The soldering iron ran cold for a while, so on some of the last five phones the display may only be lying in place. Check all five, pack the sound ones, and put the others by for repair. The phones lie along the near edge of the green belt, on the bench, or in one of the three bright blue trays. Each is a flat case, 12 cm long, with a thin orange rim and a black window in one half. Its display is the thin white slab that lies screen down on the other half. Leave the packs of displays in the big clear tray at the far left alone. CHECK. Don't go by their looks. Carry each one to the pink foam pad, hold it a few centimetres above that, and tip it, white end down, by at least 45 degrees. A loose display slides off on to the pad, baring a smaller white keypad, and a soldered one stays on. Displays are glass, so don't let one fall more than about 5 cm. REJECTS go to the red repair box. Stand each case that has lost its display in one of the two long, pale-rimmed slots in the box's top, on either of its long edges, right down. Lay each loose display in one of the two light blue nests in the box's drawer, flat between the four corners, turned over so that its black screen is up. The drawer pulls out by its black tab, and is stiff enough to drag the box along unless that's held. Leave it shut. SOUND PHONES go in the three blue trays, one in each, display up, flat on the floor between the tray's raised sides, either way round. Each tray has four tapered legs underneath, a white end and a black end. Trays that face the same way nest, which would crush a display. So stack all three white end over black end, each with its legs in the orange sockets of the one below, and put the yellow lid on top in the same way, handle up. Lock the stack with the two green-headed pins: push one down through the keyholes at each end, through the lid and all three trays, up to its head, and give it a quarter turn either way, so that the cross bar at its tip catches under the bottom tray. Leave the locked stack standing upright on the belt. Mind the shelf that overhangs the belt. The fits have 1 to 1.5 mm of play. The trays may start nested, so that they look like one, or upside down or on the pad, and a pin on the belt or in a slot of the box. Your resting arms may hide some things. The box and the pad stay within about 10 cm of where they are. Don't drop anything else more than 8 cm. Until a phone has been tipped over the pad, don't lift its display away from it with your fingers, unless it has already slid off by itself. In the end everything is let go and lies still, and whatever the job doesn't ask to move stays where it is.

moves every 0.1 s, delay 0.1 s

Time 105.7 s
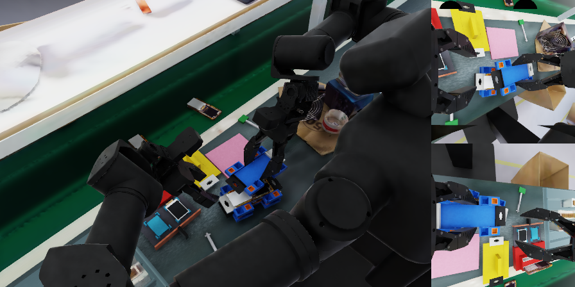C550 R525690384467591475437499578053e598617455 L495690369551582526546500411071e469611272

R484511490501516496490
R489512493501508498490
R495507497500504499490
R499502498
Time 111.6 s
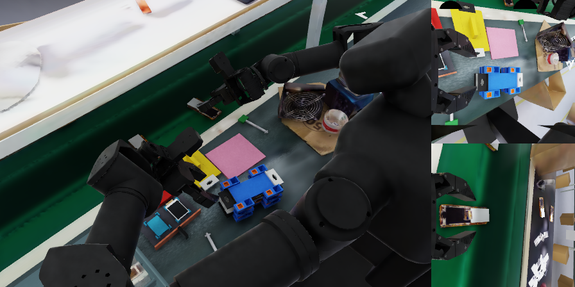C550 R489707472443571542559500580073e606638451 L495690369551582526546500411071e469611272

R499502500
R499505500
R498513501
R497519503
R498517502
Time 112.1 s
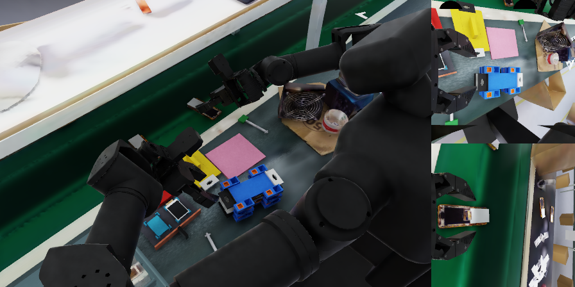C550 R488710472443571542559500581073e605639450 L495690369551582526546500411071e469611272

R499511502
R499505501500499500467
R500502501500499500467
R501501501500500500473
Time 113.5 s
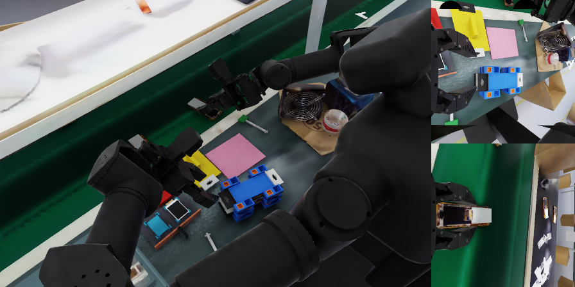C550 R488713472443571542559499581051e606640450 L495690369551582526546500411071e469611272

R520478465500497500490
R529481451499493500490
R535484445499490501490
R540490442500487501490e544503500
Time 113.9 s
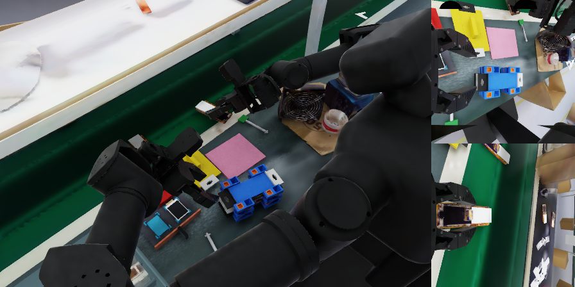C550 R498706458441571539554499584051e615638452 L495690369551582526546500411071e469611272

R542494442500486500490e544503497
R544500443499482499490
R545501446499478500490
R550507450500471500490
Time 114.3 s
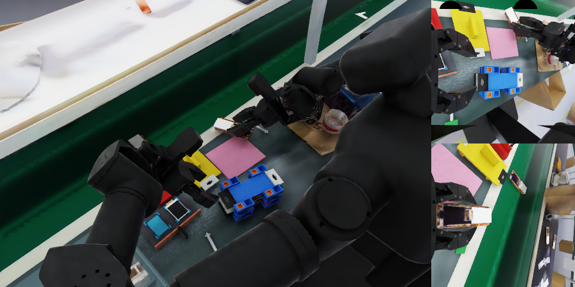C550 R515704436433570524533499594052e633637452 L495690369551582526546500411071e469611272

R552512450500465499490
R542507464500477493490
R529498474500491489490e506494500
R506486485500496486490e477503508
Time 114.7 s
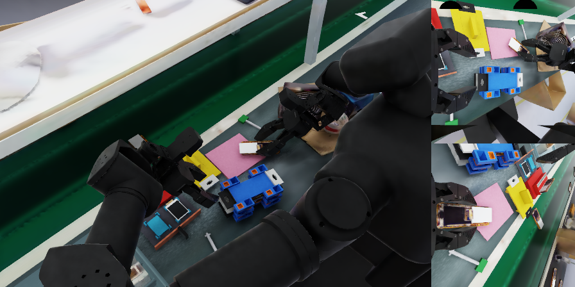C550 R534708420434575499497499600052e647628452 L495690369551582526546500411071e469611272

R496485494500498482490
R485480501502499482490
R484481502502499480490
R484484501502498480490
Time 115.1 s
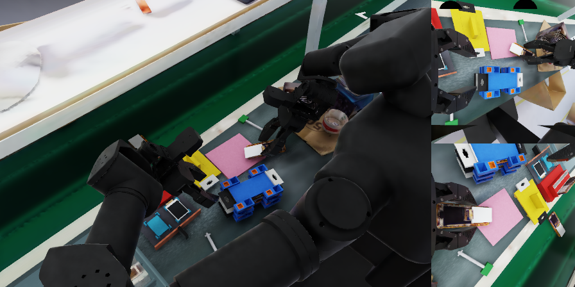C550 R536704417459591498496501600052e630629455 L495690369551582526546500411071e469611272

R484485502502499481490
R488489501502499482490
R489491502502499484490
R490493501501499485490
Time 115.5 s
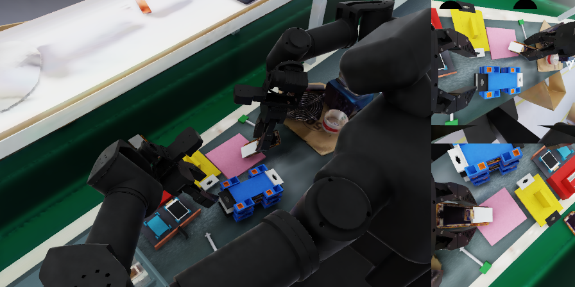C550 R532699417486599499495500600051e605624456 L495690369551582526546500411071e469611272

R491493501501499486490
R492494502502500488490
R493495502502500489490
R495497501501499493490
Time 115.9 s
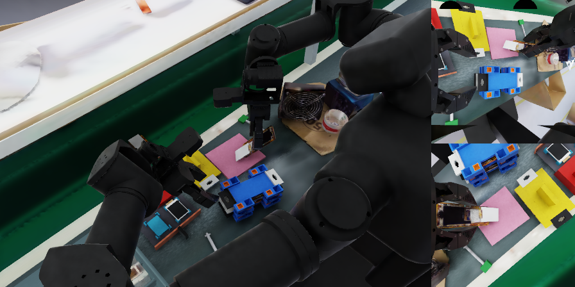C550 R530697417505600500495500600051e589617452 L495690369551582526546500411071e469611272

R495498501501499496490
R498499500e491487497
R499499499e495489499
R499498502
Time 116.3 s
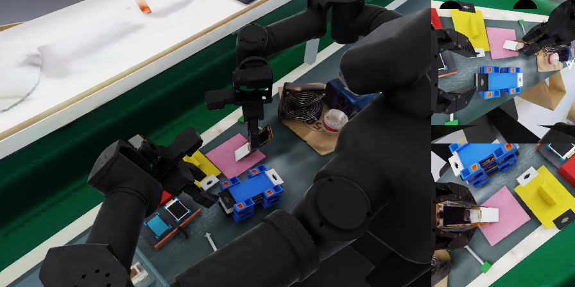C550 R529697417511599501495500600051e583613449 L495690369551582526546500411071e469611272

hold
hold
R499499498
hold
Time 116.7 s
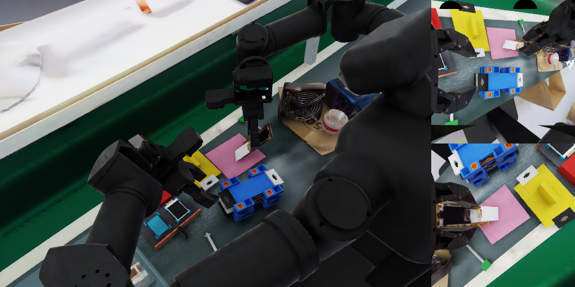C550 R528697417511599502494499600051e583612449 L495690369551582526546500411071e469611272

hold
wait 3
R502500500
R504501500
R508502501
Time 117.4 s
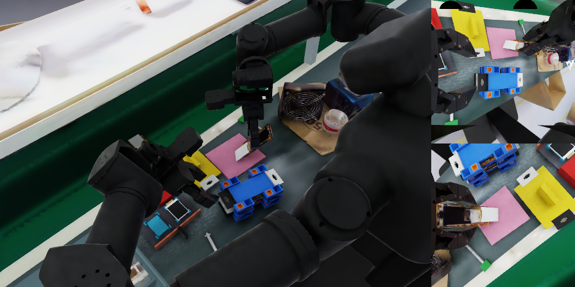C550 R529697417510599501494499600051e583612449 L495690369551582526546500411071e469611272

R511503501
R514504502
R515505502e512498507
R516505502e513497507
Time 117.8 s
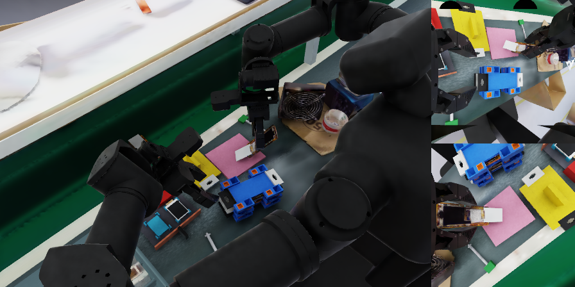C550 R533698417510599501494500600051e586612451 L495690369551582526546500411071e469611272

R516504502
R510496499499501501490 L495494503503502502500
R505488495497502503490 L490488507506503505500
R478481484485508514490 L483479510513506510487
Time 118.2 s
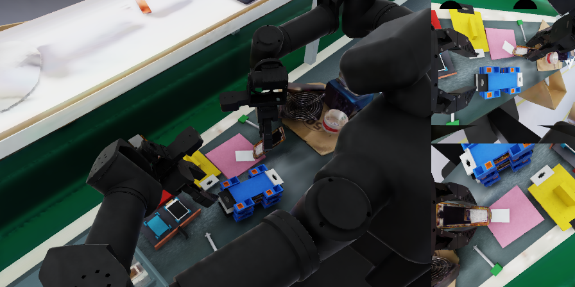C550 R538697416510600500495501600051e592612454 L494689369550582527544503410071e469611271

R455478475473514524490 L481473512518510515487
R442479473468518527490 L481471512520511516475
R439482470468517527490 L482470512520511515481
R438483469468517527490 L482474512519510515477
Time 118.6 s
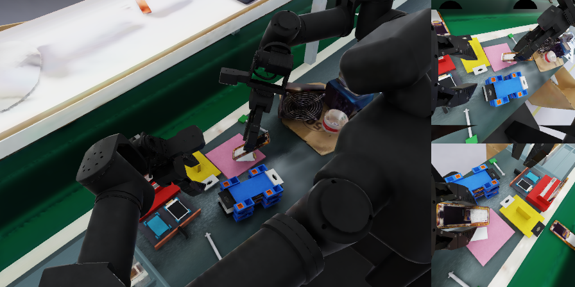C550 R519689405475590465507538592051e605621456 L487679374538583541528532410052e472611266

R441484469467517527490 L482476514519509515485
R450487473472514523490e520551481 L488486514515508512490
R458491476477512518490e509547477 L492494514511506509500
R469492481486507510490 L498501510505503504500
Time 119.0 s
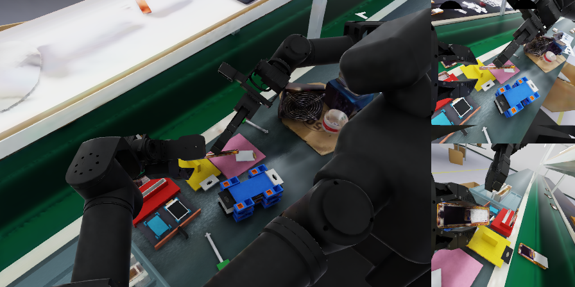C550 R496682393439554443503574567051e614638452 L481671379528578556508556418034e474611263

R482497488494503503490 L501505506
R490496497 L501505503
R496499501 L500503501
R499501502
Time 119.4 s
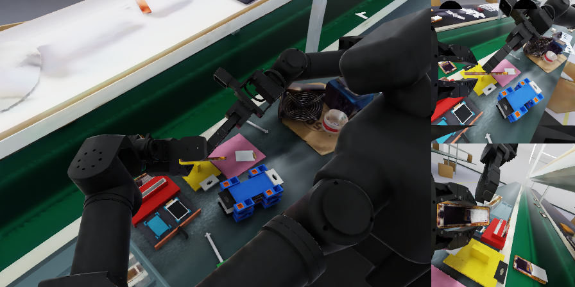C550 R489680388433545440501581559051e612645448 L481672382527577558505559419033e473611265

R500501502
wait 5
L501502501
L501503502
L503508504
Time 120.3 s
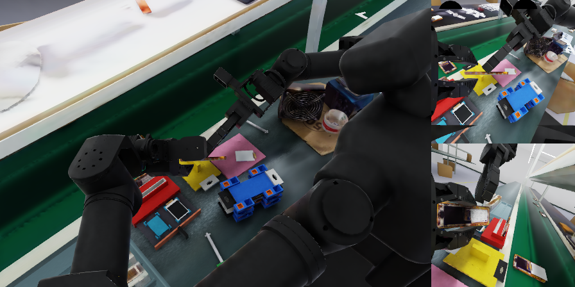C550 R489680388433545441501581559051e612645448 L481673382527577558505559419033e473610265

L504511506
L505513507
L505513508
L503509505
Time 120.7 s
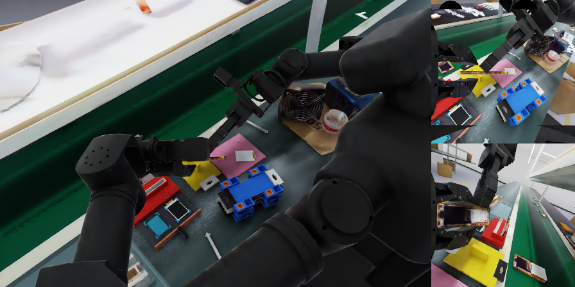C550 R489680388433545441501580559051e612645448 L482677385527577558505559419033e471610268

L502506503
L500503501500500500468
L501501500500500500468
L500500500500500500477
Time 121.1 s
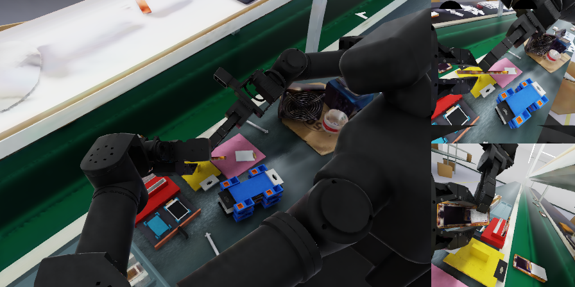C550 R489680388433545441501580559051e612645448 L483679386527577558505559419017e470610269

L501499500500500500493
L501499500500500500493
L500499500500500500493
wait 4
R500500499500500500522
R500500500500500500522
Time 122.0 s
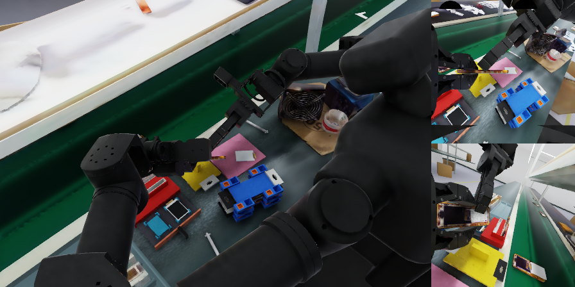C550 R489680388433545441502580559052e612645448 L483679386527577558505559419009e470610269

R500500500500500500518
R499500500500500500507
hold
hold
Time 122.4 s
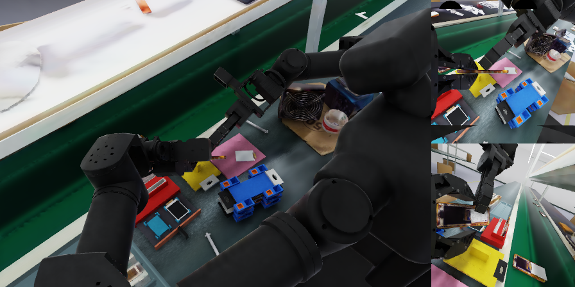C550 R489680388433545441501581559071e613645448 L483679386527577558506559419009e470610269

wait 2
R503499502
R505497504
R510493509 L498501499
R513490512 L495502498
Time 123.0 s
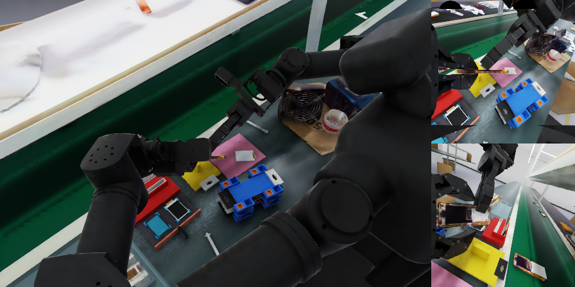C550 R490680389433545441502580559071e614644449 L483679386527577558505559419009e470610269

R509492509 L470507488492487495493
R503497503 L447512478484475489493
L435514474480469487493
L436513474479468487493
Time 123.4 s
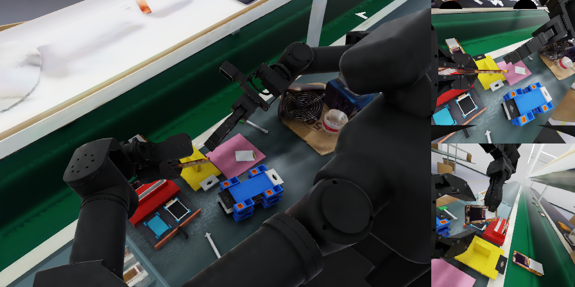C550 R493678392433545441502580559071e617643450 L470682379524582551529544415009e471610268

L444514477480471489493
L452514480482474490493
L470514487489483493493
L482514493495492497493
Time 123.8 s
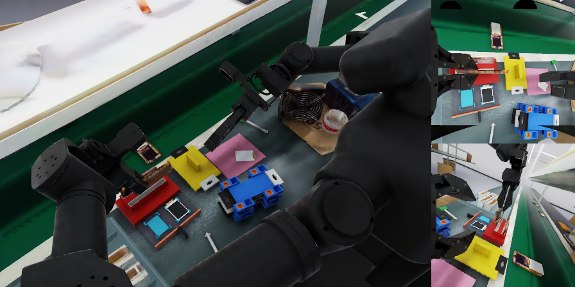C550 R493678392433545441502580559071e617643450 L449687370521590537566516426009e469609271

L494510497498498499493
L498505499
hold
hold
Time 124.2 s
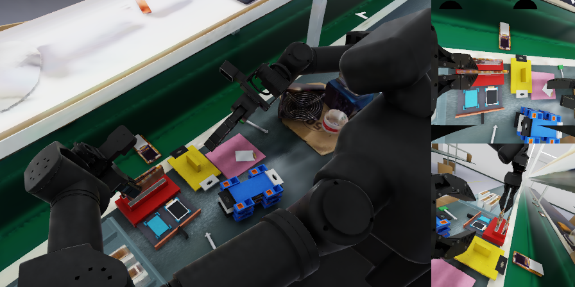C550 R493678392433545441502580559071e617643450 L446690369521591536569512429009e469609273

hold
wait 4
L500503501500499500493
L499506501500498500493
L499508501
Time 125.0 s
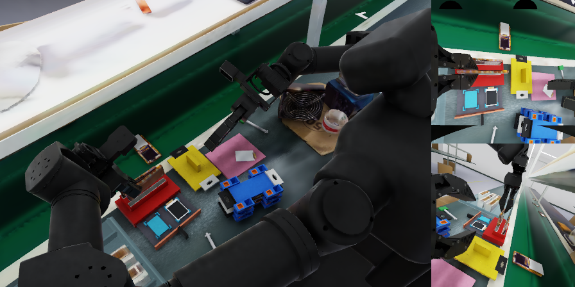C550 R493678392433545441502580559071e617643450 L446691369520591536569513429009e468609273

L499508500
L500507500
L500505499
L501503499
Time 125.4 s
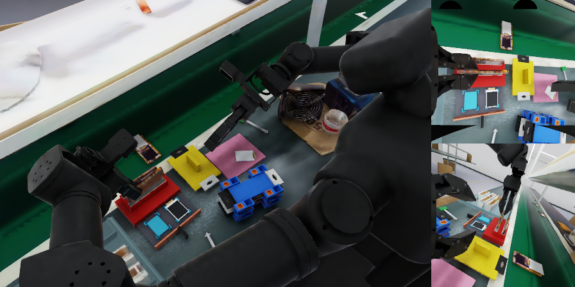C550 R493678392433545441502580559071e617643450 L445694369520591536570512430009e468609274

L502503497
L501504498495500496493
L499506499491501492493
L498507500491501493493
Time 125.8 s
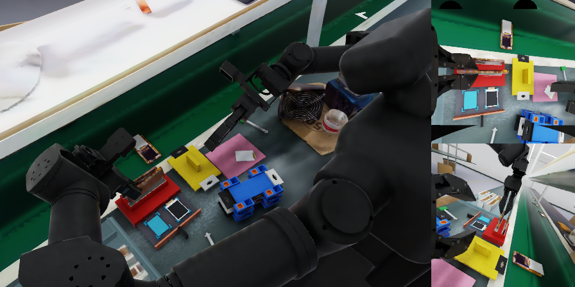C550 R493678392433545441502580559071e617643450 L445694370523591533570508429009e467609276

L497509496495500497493
L496510493
L500500500500500500493
hold
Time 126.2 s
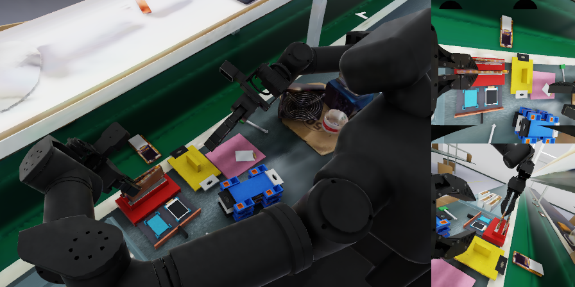C550 R493678392433545441502580559071e617643450 L445693371528591529569502428009e465608282

hold
hold
hold
L500498499
L500496499
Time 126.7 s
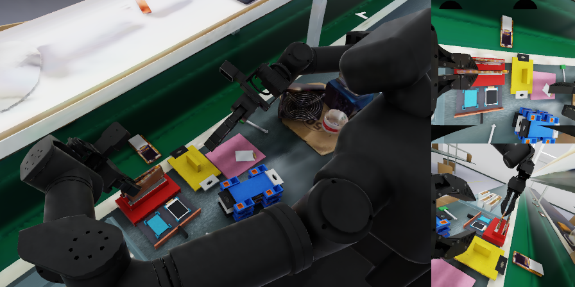C550 R493678392433545441502580559071e617643450 L445694371528592529570502428009e465607281

L501493496504500503493
L502491494507501507493
L503492495506500505493
L504493499504500503493
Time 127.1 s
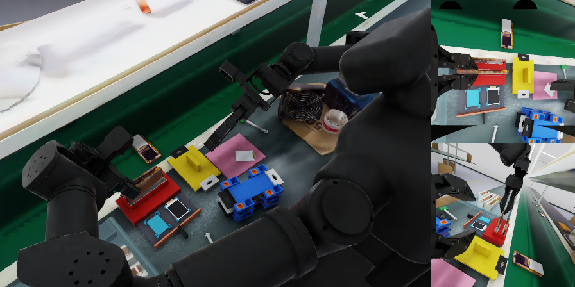C550 R493678392433545441502580559071e617643450 L445692369523592533569509428009e467608276

L501496500
L500497500
L499497501
L499498501
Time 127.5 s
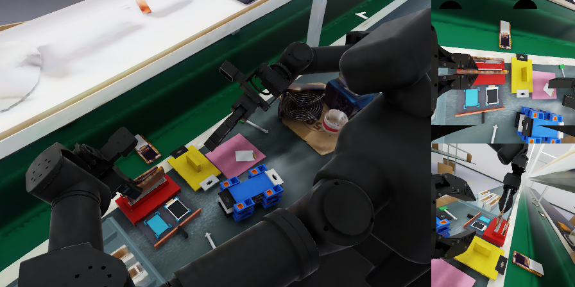C550 R493678392433545441502580559071e617643450 L446691368521591535569512429009e468608273

L499498501
L499498501
L499498500
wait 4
L500501503
L500502505
L500504506
L501505505499499499493
L501507503
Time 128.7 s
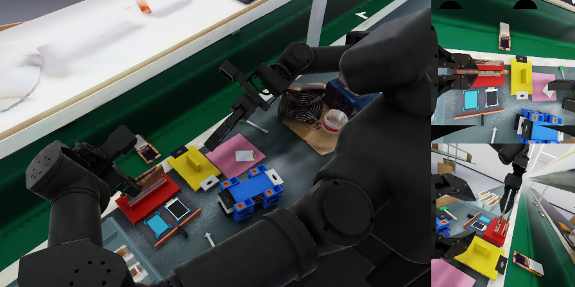C550 R493678392433545441502580559071e617643450 L446691370520591536569512429009e468608274

L501509501
L501508499
L503505497
L504504496
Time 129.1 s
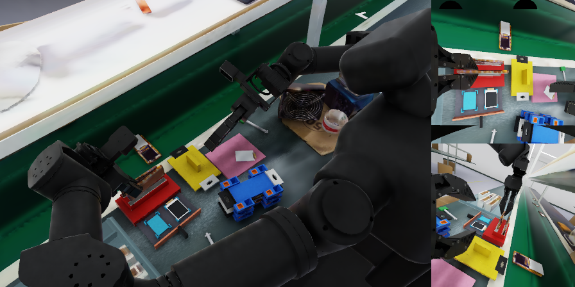C550 R493678392433545441502580559071e617643450 L446693371521591535570512429009e467608276

L502505498496501496493
L498506501491502492493
L496506502492501494493
L495506498496500498493
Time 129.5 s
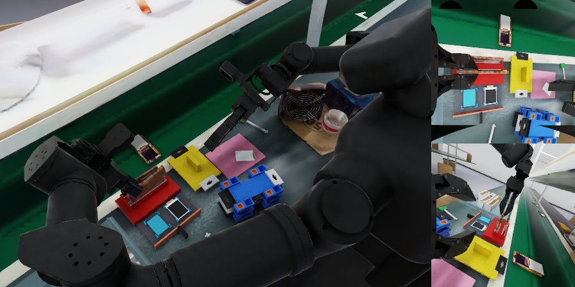C550 R493678392433545441502580559071e617643450 L446694371527592529569502428009e465607281

L495506494
L497505496
L497505496
L497505495
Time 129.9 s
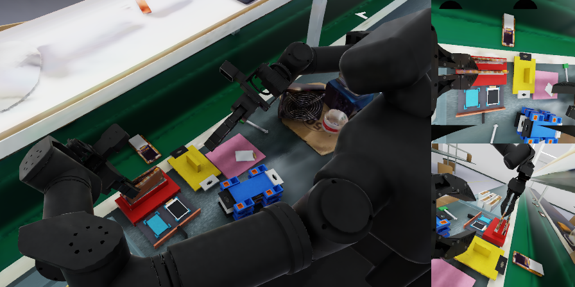C550 R493678392433545441502580559071e617643450 L444695370528592527569500428009e465607283

L499506497495500504493
L502508500491500508493
L505506504492501509493
L505506503496501505493
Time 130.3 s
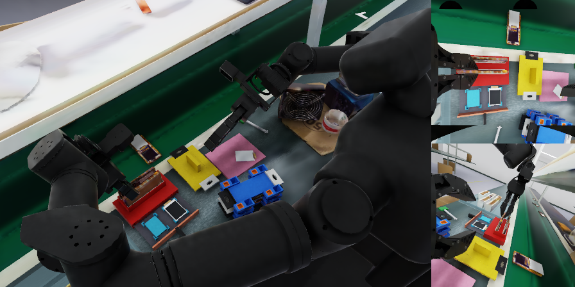C550 R493678392433545441502580559071e617643450 L443697369522596520569500428009e464606285

L503507501
L502508500
L502509500
L502506499
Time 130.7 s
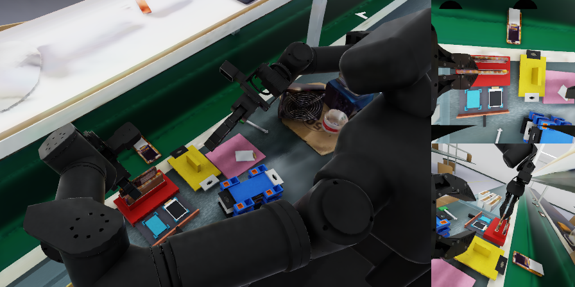C550 R493678392433545441502580559071e617643450 L444699370519597518569500428009e464606287

L502504499
L501503499
L501502499
L501502499
L501502499
L501502500
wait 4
L501501499500500500514
L501501499500500500513
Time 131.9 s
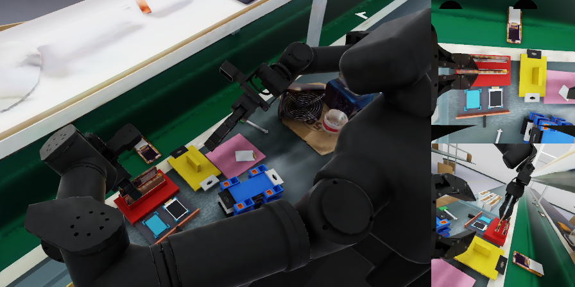C550 R493678392433545441502580559071e617643450 L444700370519597518569500428009e464606287

L501501499500500500511
hold
hold
hold
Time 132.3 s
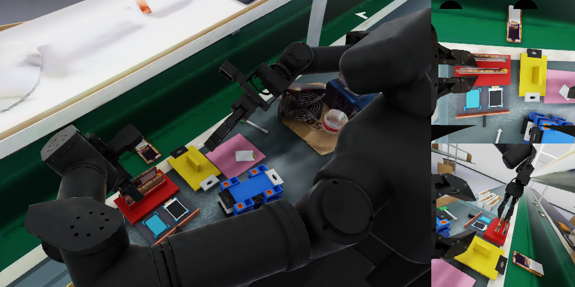C550 R493678392433545441502580559071e617643450 L445700370519597518569500428020e464606287

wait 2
L498495500
L498491500
L497479499
L497470498
